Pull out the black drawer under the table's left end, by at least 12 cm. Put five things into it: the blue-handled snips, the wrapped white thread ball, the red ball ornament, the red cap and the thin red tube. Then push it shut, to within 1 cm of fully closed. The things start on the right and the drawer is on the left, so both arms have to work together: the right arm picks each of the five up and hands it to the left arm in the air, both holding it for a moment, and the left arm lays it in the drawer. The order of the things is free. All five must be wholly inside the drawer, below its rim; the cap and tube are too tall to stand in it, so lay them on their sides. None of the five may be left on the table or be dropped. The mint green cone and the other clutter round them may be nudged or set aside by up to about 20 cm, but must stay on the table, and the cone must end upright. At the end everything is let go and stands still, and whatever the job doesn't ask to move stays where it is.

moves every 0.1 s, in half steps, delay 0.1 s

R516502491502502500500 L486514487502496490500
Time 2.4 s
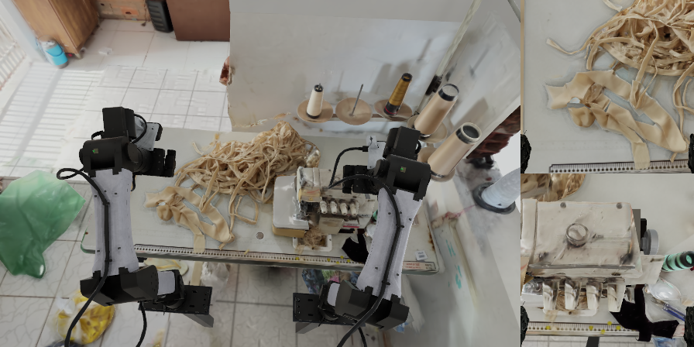C559 R568670348504586551600500492094 L433669361510585551599497486094

R534504482506504499500 L474526477501492482500
R547504474508504499500 L464540463503488472494
R546498472514500499500 L471536460510492467494
R541492475519498497500 L479536460514494466493
R539492475519496497500 L485536463516498466500
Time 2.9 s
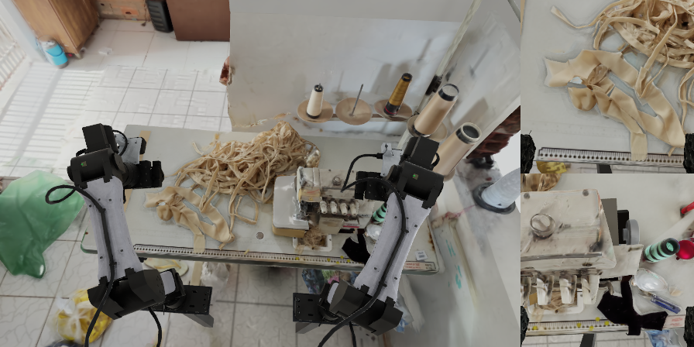C559 R577672343508586551599500485094 L424679354513586549599485500088

R541492477519494497500 L488538467518498467495
R542494479519494497500 L487540471518498467500
R540496481519494497500 L487542471520496469495
R538496481521494496500 L487540473522496469500
R538494481521494496500 L485540473522494469494
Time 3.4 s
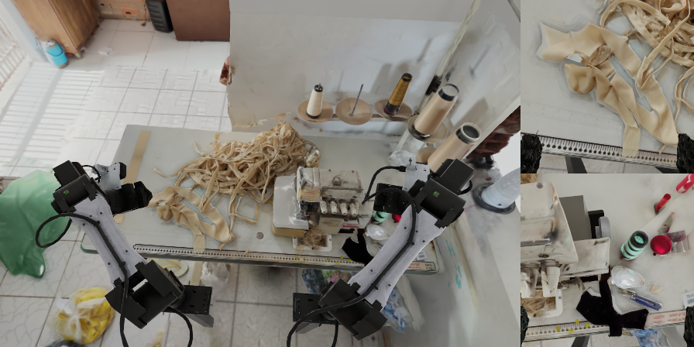C559 R589674336512582556598500479094 L415692344524582553593465513080

R538492481523494494500 L484540475523492472500
R538492483523492494500 L484542475523490472494
R538492483521492494500 L482546474522490469500
R537492485521492494500 L478546476522488469495
R537494486521492494500 L476546475524486470500
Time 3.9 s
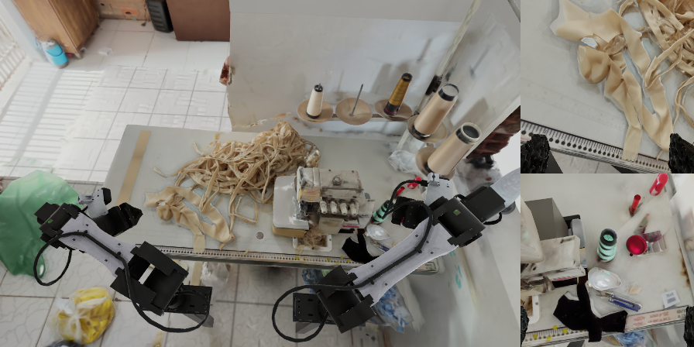C559 R600675329517577562597500475094 L408704335529574561583449523071

R532500490519492497500 L479546472526484470494
R530502493519492497500 L479544472526482470500
R520500500516492499500 L479542470527480473494
R512498502514492499500 L477542469527478473500
R507496505512492500500 L478540467529476473495
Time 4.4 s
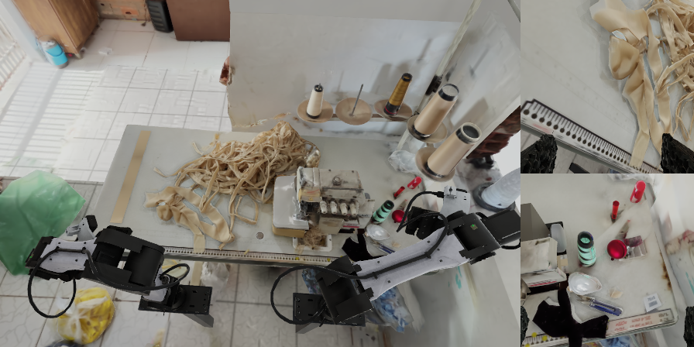C559 R608676324520572567596498473094 L400717326530564571567433532063

R505498505512494500500 L480542466529476473500
R505500505510494502500 L482540466529474475494
R505500505510496502500 L482540464529474475500
R506498503510496502500 L482540464529474475494
R506498503510496502500 L484540465531472475500
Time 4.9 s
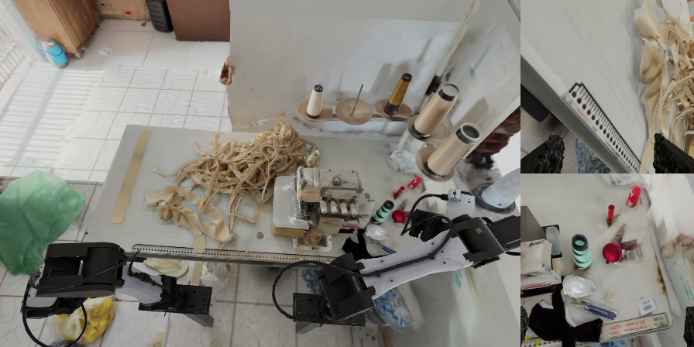C559 R610676323520569569596498474094 L394732314526549583545418535053

R506500503510496502500 L482540464531472477494
R506500503509496504500 L479538461529470477500
R506500503511496504500 L473538460528470479495
R506500503511496504500 L469538460526470480500
R501498504510496502500 L476518475521478486500
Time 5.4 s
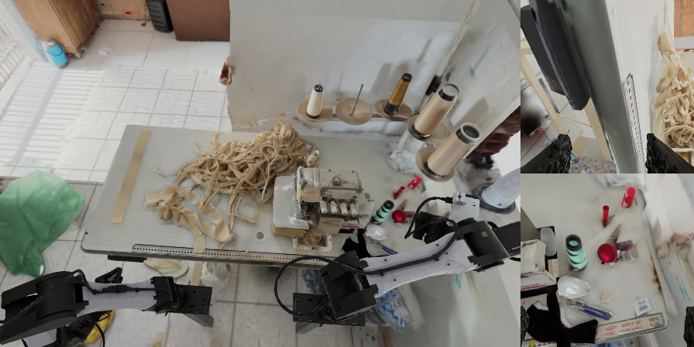C559 R612677322521568570596498473094 L391745305518536591526409531046

R501498504510496502500 L479512480521480486500
R501498504510496502500 L481508480519480485500
R501498504510496502500 L484504485519480485500
R501500504509496504500 L490496490519482485500
R503500505509496504500 L491488496517486487500
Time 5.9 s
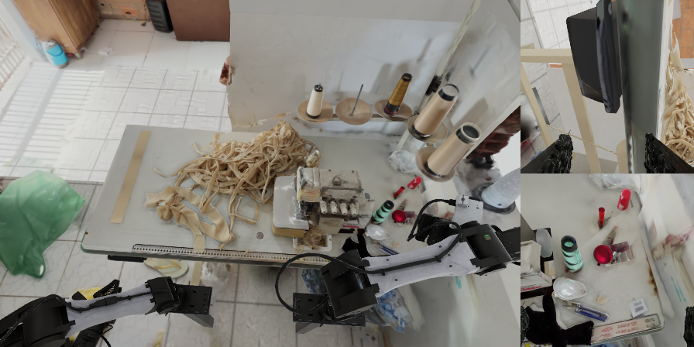C559 R614676321522567571596497473094 L388753299510531595517406529045

R501500504509496504500 L489488496516488489495
R499498508509496504500 L492486497517486487495
R494498509508496503500 L492486497517486485500
R494498509508496503500 L492486499517486485500
R494498509508496503500 L492486499517486485500
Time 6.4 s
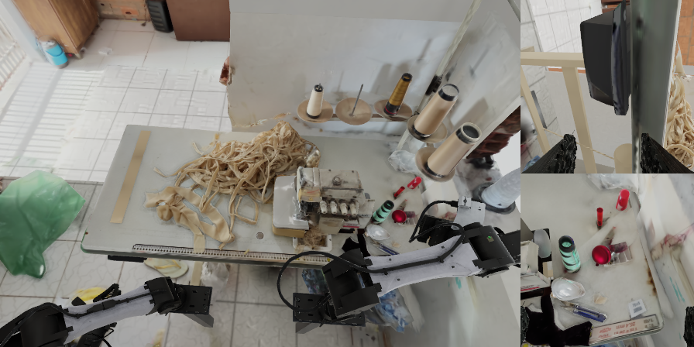C559 R614677321522567571596498472094 L387755297507529595515405528040

R494498509508496503500 L492486499517486485500
R495498507508496503500 L492486497517486485500
R497500504506498503500 L492486497517486483500
L492486497519486483500
L492484497519486483500
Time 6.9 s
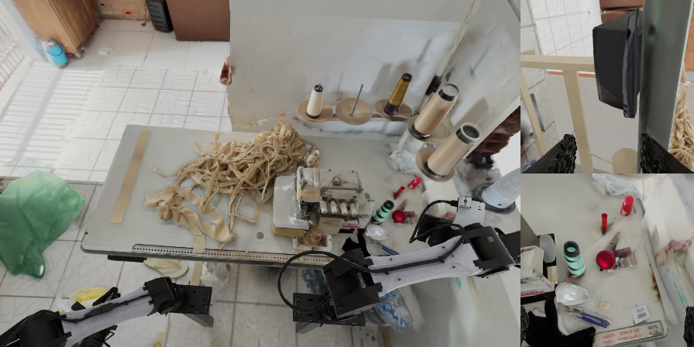C559 R614677322520565574597500474094 L386758295505528596512405527040

L496478501519488483500
L497472504517490485500
L499468508517490485500
L501468508517490485500
L501468508517490485500
L501468508517490485500
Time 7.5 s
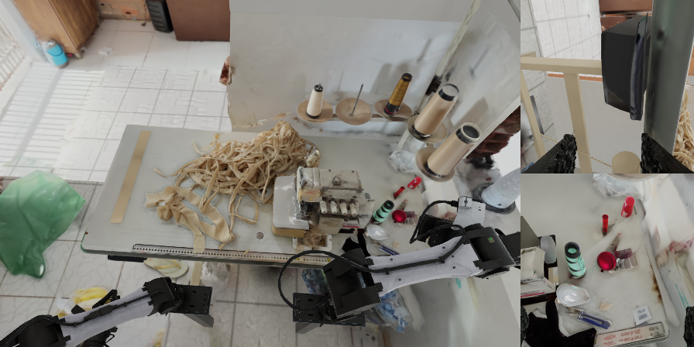C559 R614677322520564574597500474094 L385760294503527596511404527040

L502468509517492485500
L505470507515496484500
L505474507512498488500
L505480505508500491500
L508486503505500493500
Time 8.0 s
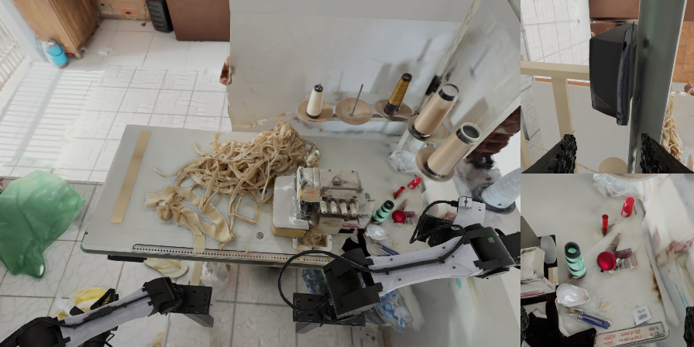C559 R614677322520564574597500474094 L384758294500522598506403522040

L506492503
L504496501
hold
hold
hold
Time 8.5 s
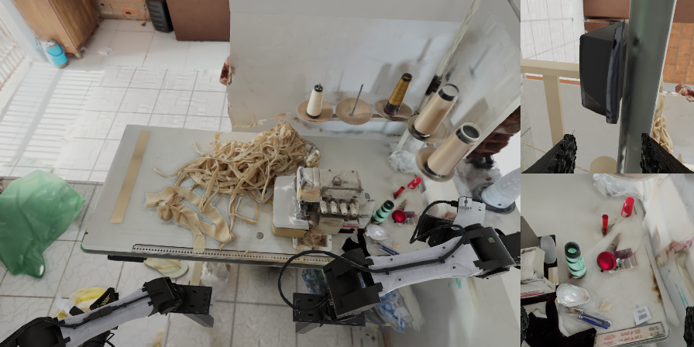C559 R614677322520564574597500474094 L385756295500520598503402520040

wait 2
R493524503498490500500 L505508517
R489548504498480500500 L508514536
R486570508498470500500 L509520552500498500500
R488574510501464496500 L507528562
R490574512503462492494 L501532559497494504500
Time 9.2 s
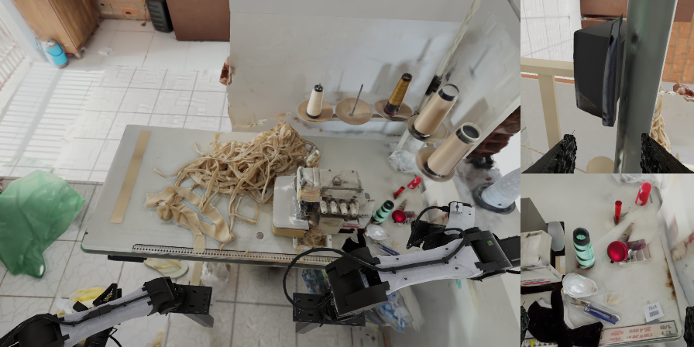C559 R612686321511567574598504482094 L387756299501518598502402518040

R489572514506460489494 L496534556497492506500
R489570516508460489494 L493532552497490506500
R489570516508458487500 L491530547497490508500
R485570516508458487500 L490526535497492508500
R483572515508460489500 L487520524497492508500
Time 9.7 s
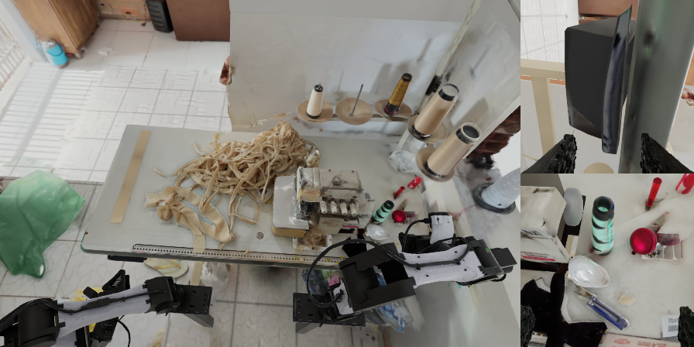C559 R609705322492566574600504507087 L389760311501517599501401517040

R481572515510460490500 L485516516497492508500
R483566517510462492500 L487514514497494506500
R487546518510468492500 L490510510497496506500
R489532516508474491495 L490510512497496508500
R489526514507476493495 L492508513497496508500
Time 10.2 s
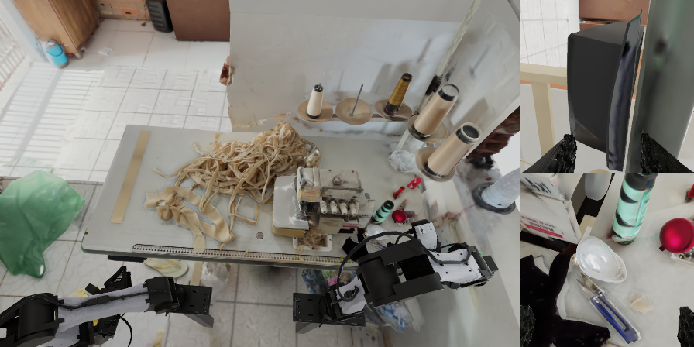C559 R607718322480565573597502525086 L388761313499518598501402518040

R490524512507480497500 L493506515497498506500
R488520512506484501500 L489506516497498508500
R488516512506486501500 L487504516496498509500
R488512512504488501500 L487504516498496510500
R488512512504488503500 L485502514498496512500
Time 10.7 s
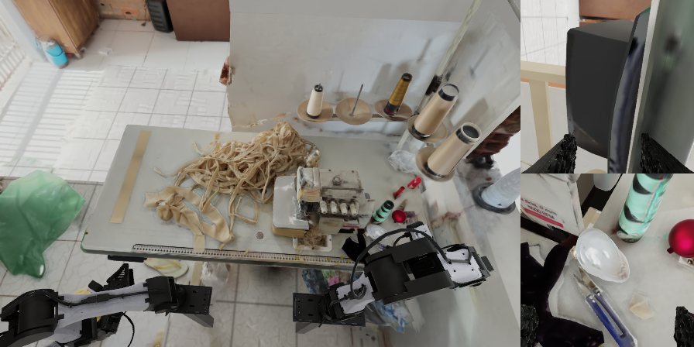C559 R607723323475565572594498534082 L390762316499518598499402518040

R486514510503488505500 L481500513498496512500
R486516508503488505500 L481500513496496511500
R488514508503488505500 L481498513496496511500
R490512510504488503500 L481496513497496514500
R490512510503490505500 L477498512497496514500
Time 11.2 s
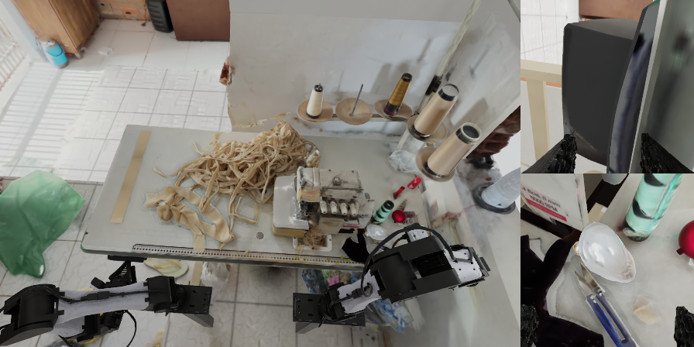C559 R606727323471564571592499539082 L391763318499518598497402518040

R492506511504492503500 L478498510497498514500
R492500509504494503500 L479496506497498516500
R492496509504494503500 L477496502497498516500
R492496509501496504500 L479494502497496516500
R492496509 L479494502497496514500
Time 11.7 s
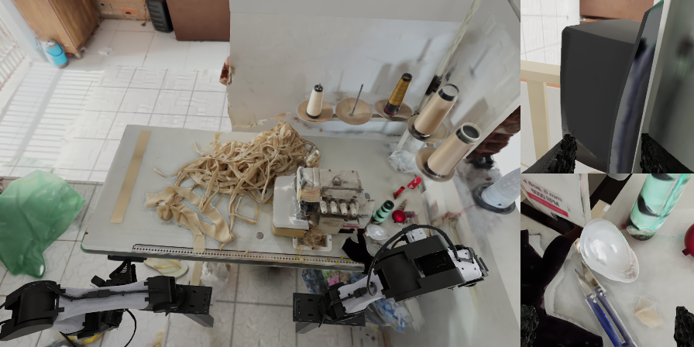C559 R606728323469564570591498541082 L390763319499518598497402518040

R492494509 L479494502499498514500
R493494507 L480496500499498514500
R495492505 L486500499500498510500
R497492504 L492502501499498506500
R498492502 L494502499
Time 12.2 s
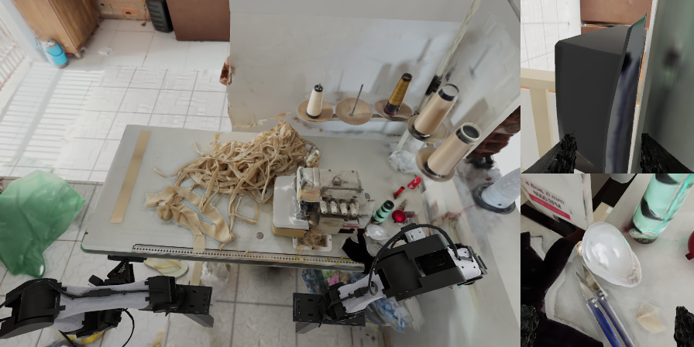C559 R606729324468564570591498542082 L388762319497518598502402518040

R496496501
R496498499
hold
hold
hold
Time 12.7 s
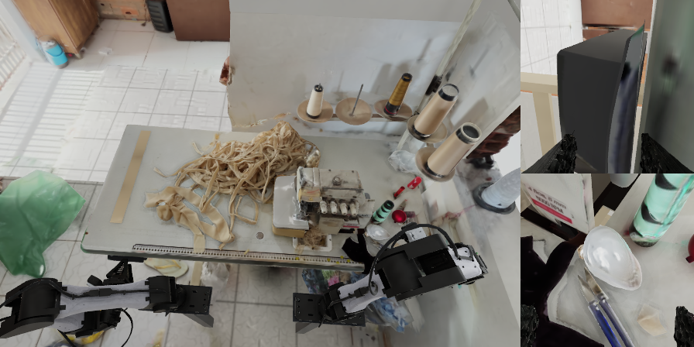C559 R605728324467563570590500543082 L387762319496519598504402519040

hold
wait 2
R491516517 L502498502
R484534532 L501498504
R477550547 L499498504
R480556545 L497500504
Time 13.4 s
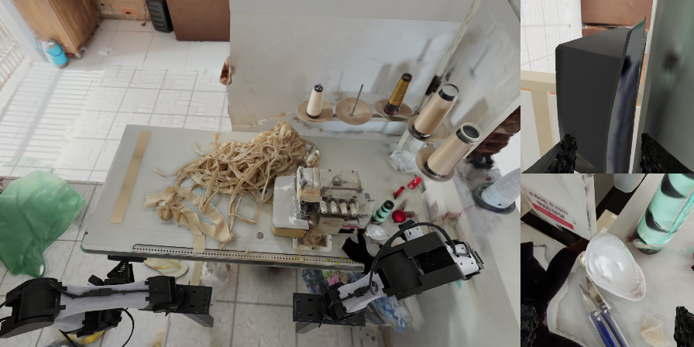C559 R603729327465563569590501544082 L388762320496519598502402519040

R493546535503506496500 L496500501
R504536525503506494500 L496500501
R506528521503506492500 L496498501
R503526517501506494500
R501524516501504496500
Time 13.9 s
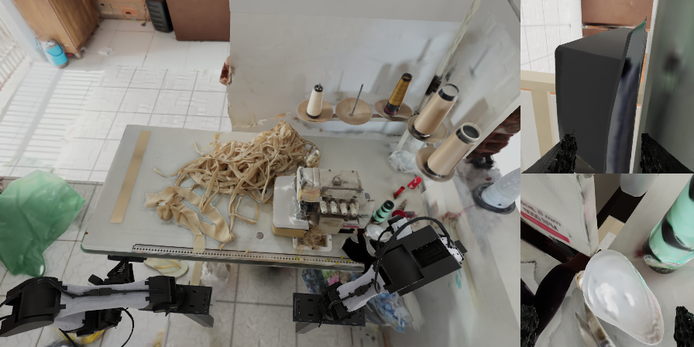C559 R600736333465563569589501545082 L388762320496519598502402519040

R501522514503504496500
R502522513503504496500
R498522512
R498522512
R498522512
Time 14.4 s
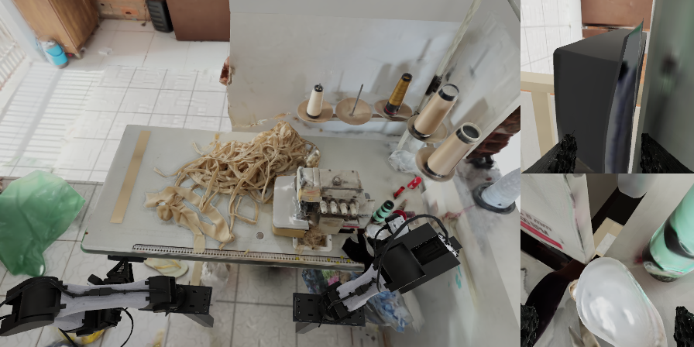C559 R599738335465563570590501544082 L388762320496519598503402519040

R498522512
R498522512
R497522514
R500518510
R501516506
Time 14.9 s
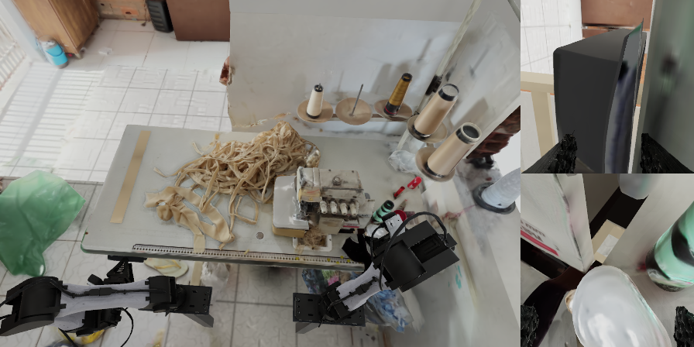C559 R598740337465563569590501544082 L388762320496519598503402519040

R504512503
R502510500
R500510500
R500510500
R502508500
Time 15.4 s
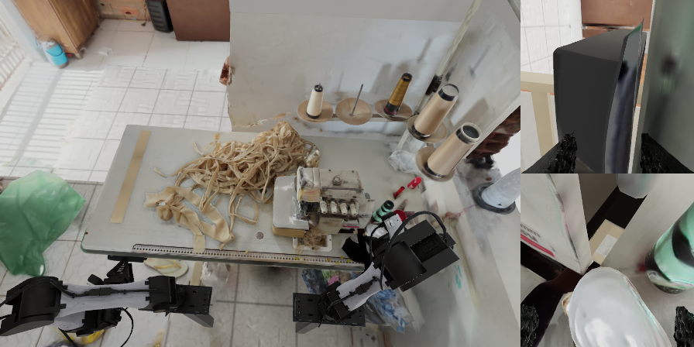C559 R598741338466563570590501544082 L388762320496519598503402519040

R504504503
R504502503
hold
hold
hold
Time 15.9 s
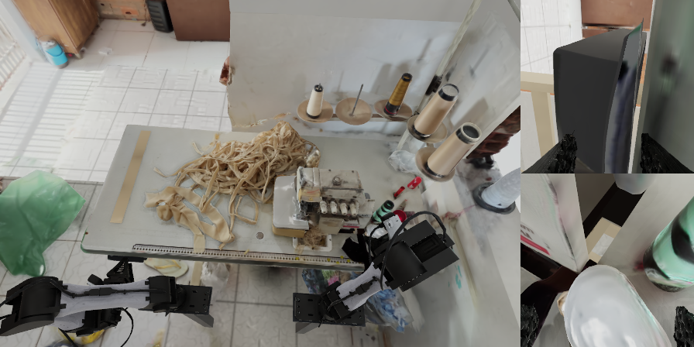C559 R598742338467563571590499543082 L388762320496519598503402519040

hold
R498500500498500500494 L500500500500500500494
R498500500498500500494 L500500500500500500494
R500500500500500500488 L500500500500500500488
R500498498500500500488 L500500500500500500488
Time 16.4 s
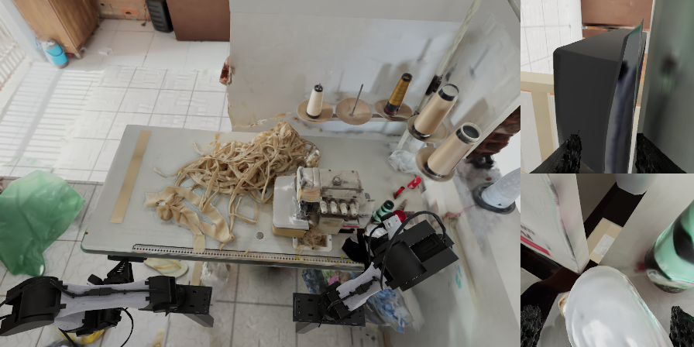C559 R598742338467563571590499543075 L388762320496519598503402519033

R502498498500500500488 L500500500500500500488
R502498498500500500488 L500500500500500500488
R502498498500500500488 L500500500500500500489
R502498498500500500488 L500502498500502500491
R502498498500500500488 L500502498500502500494
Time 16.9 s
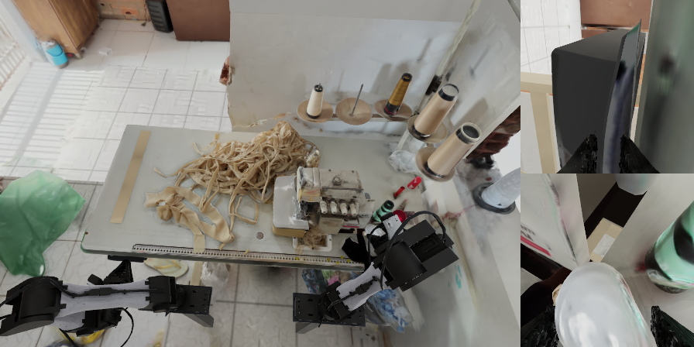C559 R598742338467563571590499543053 L388762320496518598503402519016

R500500500500500500488 L502502498500502500494
R500498500500500500488 L504502499500502500504
R500498500500500500494 L504502499
R500498500500500500494 L504502499
R500488498500500500494 L504502480500500498500
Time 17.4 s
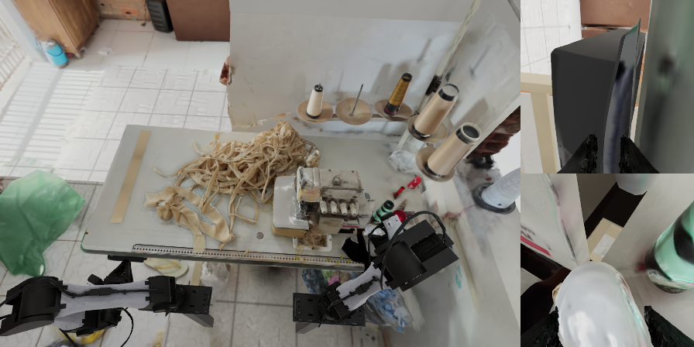C559 R598742338467563571590499543047 L388762320496518598503402519016

R503476496500500500504 L501502460
R506456487 L502502435501496496500
R514436480 L500502421501494496500
R524418468 L500500413501494496500
R524412458 L498500412501496496500
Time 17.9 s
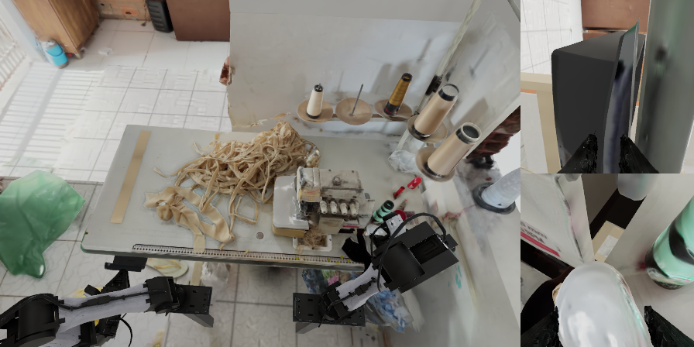C559 R599738336466562570591501542047 L387762310494519598504402519016

R520418449 L498500412501496496500
R512424443 L498500412501496496500
R506432446498494500500 L498502412503494496500
R501438451496494499500 L498502412503494494500
R492456466496492499500 L497502418503494494500
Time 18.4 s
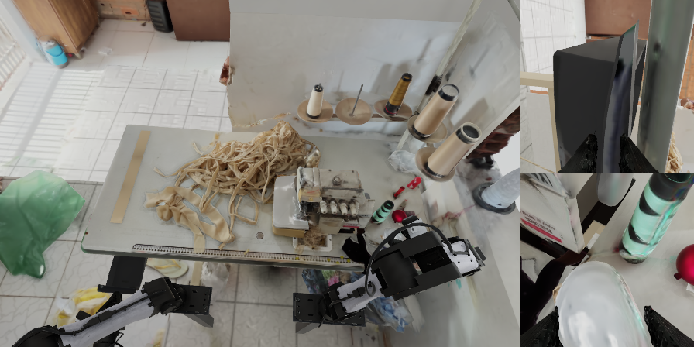C559 R606725328469561573592499540046 L386762292490519598504402520016

R488472477494492499500 L499502431503494494500
R486484485494494499500 L498502453503496494500
R492488488494496497500 L500502467503496494500
R496488489494498497500 L500502476503496492500
R498488489495498495500 L500502478503496492500
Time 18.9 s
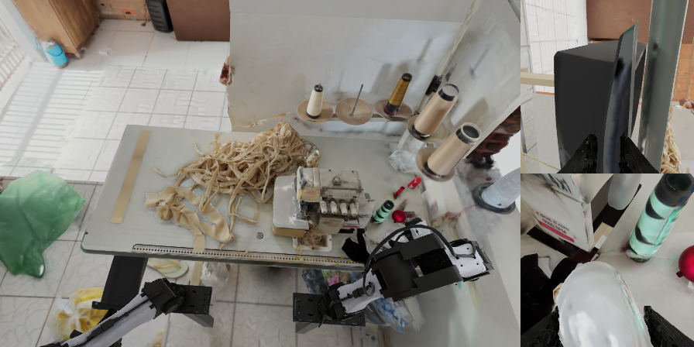C559 R605722326466561572591500542046 L385762281488520597504402520016

R499488492497498495500 L500502478503496492500
R501492494 L500502478503496492500
R503496496 L500502478505494493500
L500502478505494493500
L500502480505494493500
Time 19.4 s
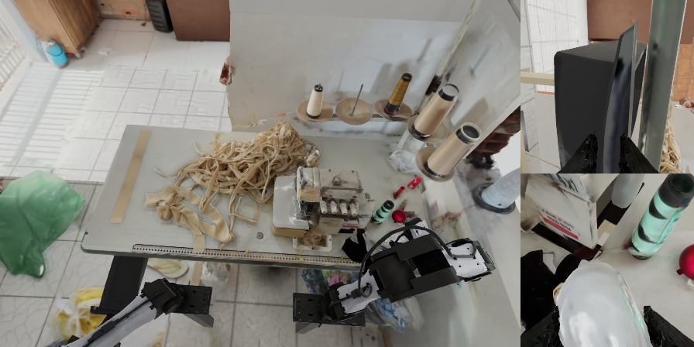C559 R605720324467563570590499543046 L385762278488520597504402520016

L500502480505494493500
L500502480505494493500
L500502480505494493500
L500502480505494493500
L501502486505494493500
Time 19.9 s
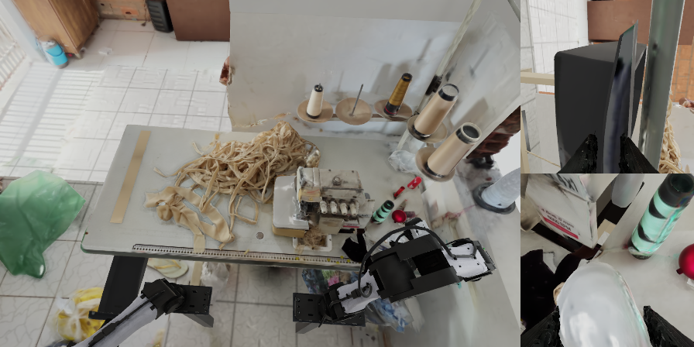C559 R605720324467563570590499543046 L385762274487520597504402520016

L500502490505494493500
R500502502500500500504 L501502494505494493500
L501502496505494493500
R500502502500500500504 L501502496505494493500
R500502500500500500504 L501502496505494493500
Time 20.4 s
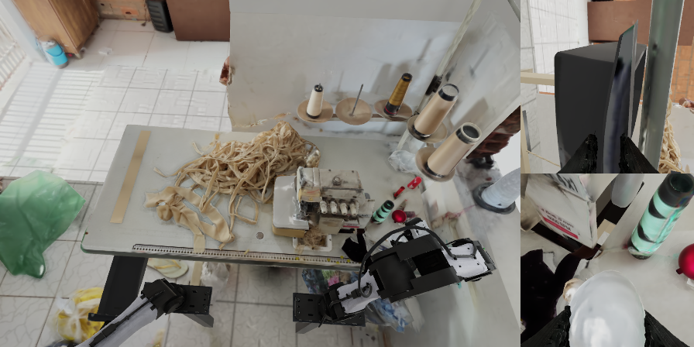C559 R605720324467563570590499543037 L385762273487520597504402520016

L500502498503496492500
L500502500503496492500
L502502502503498494500
L502502502503498494500
hold
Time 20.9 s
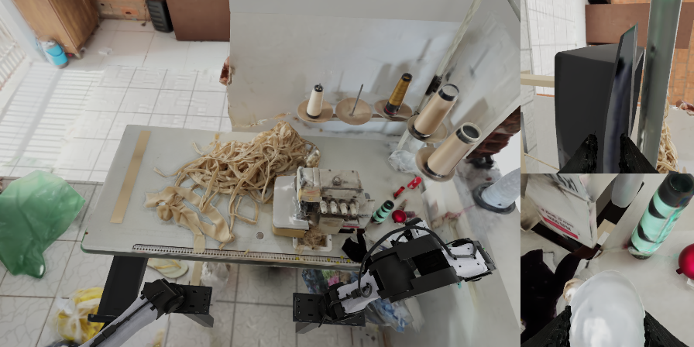C559 R605720324467563570590499543037 L385762272485518597503402519016

hold
hold
hold
R487484506 L500502500499500496516
R474466509500498498500 L500502500499500496516
R457444514500496498500 L500500488496494499511
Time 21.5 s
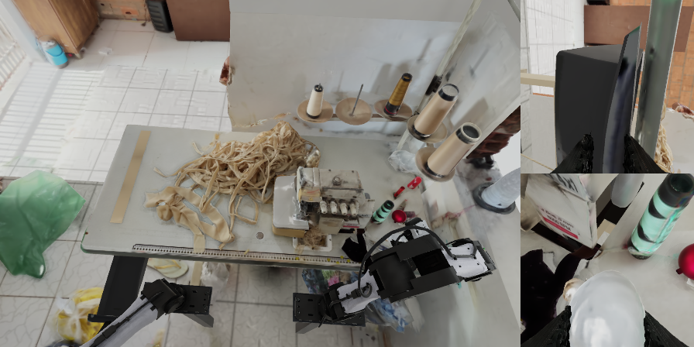C559 R605719324467563570590498543037 L385762272485518597499402518026

R439430519500494498500 L498500475491490504500
R445446514499496504500 L496500475491490506500
R438444515499496506500 L495478471479494512500
R434440516499496508500 L492458468470498521500
R420426524499494506500 L492428476460508529500
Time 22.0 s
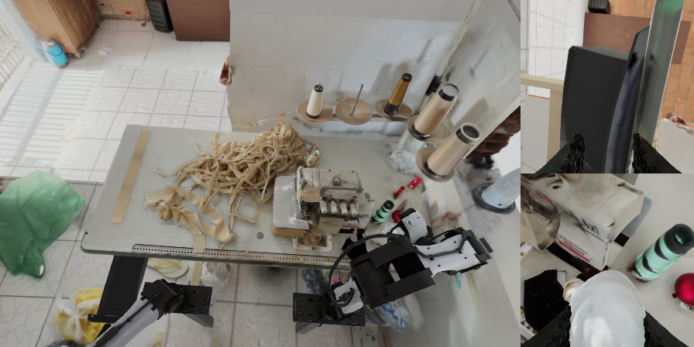C559 R597709327468564570588493547037 L385761270480519596494402518031

R414416525501492504500 L493412482453518534500
R418420524501494504500 L499418514460524529500
R421430520501494506500 L507434542470530521500
R427442519501496506500 L512454567479532512500
R432446518501496506500 L513464574486532510500
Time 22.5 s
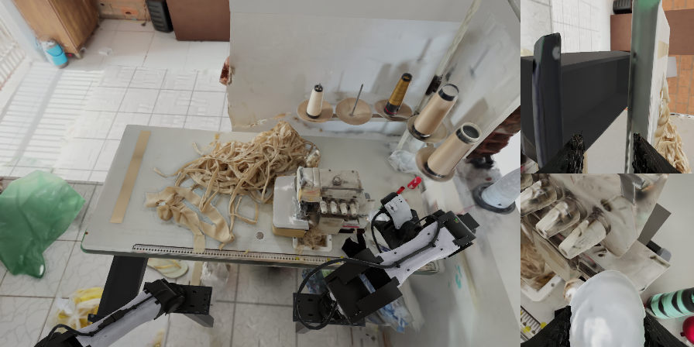C559 R583695332464565567583489554037 L384745272483533593507407535031

R438450515501496506500 L513468574486528510505
R442452516501494506500 L511468573488524512505
R443456514501494506500 L511468575488522512500
R441456513501494504500 L507468574490520512500
R439458511503492505500 L505468574489518514500
